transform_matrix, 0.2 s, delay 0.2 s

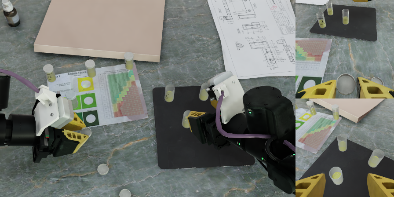R 277 -118 81, 71 49 -50, 57 -82 -1, 47. L 231 125 72, 22 -87 -44, -97 -25 0, 22. Camera -112 2 711, 55 -1 -83, 0 -100 1
right matrix: 0.413 0.566 0.714 0.277 0.277 -0.825 0.493 -0.118 0.868 -0.006 -0.497 0.081; gripper: 0.047
left matrix: 0.107 -0.969 0.222 0.231 -0.430 -0.247 -0.868 0.125 0.896 -0.003 -0.443 0.072; gripper: 0.022

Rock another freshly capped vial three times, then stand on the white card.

right matrix: 0.344 0.668 0.660 0.257 0.300 -0.744 0.597 -0.124 0.890 -0.007 -0.456 0.078
left matrix: 0.108 -0.969 0.221 0.231 -0.431 -0.247 -0.868 0.125 0.896 -0.001 -0.444 0.072; gripper: 0.000
